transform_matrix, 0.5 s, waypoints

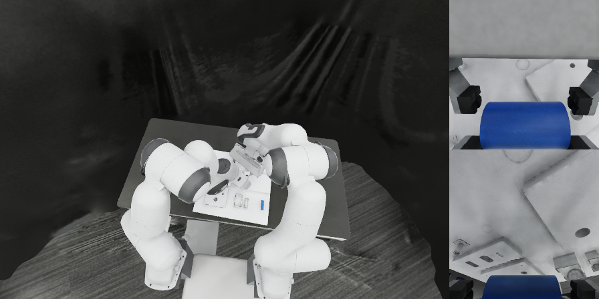R 421 -64 86, -57 43 -70, -60 -80 0, 77. L 391 -42 89, 31 -23 -92, -59 -81 0, 57. Camera -155 -14 1215, 53 3 -85, 10 -100 2
right matrix: 0.559 -0.601 -0.571 0.421 -0.416 -0.799 0.433 -0.064 -0.717 -0.004 -0.697 0.086; gripper: 0.077
left matrix: 0.743 -0.591 0.314 0.391 -0.544 -0.806 -0.233 -0.042 0.391 0.002 -0.921 0.089; gripper: 0.057

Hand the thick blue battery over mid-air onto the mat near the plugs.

right matrix: 0.554 -0.601 -0.575 0.425 -0.420 -0.799 0.431 -0.069 -0.719 0.003 -0.695 0.089
left matrix: 0.743 -0.591 0.315 0.371 -0.543 -0.807 -0.234 -0.028 0.393 0.002 -0.920 0.091; gripper: 0.045
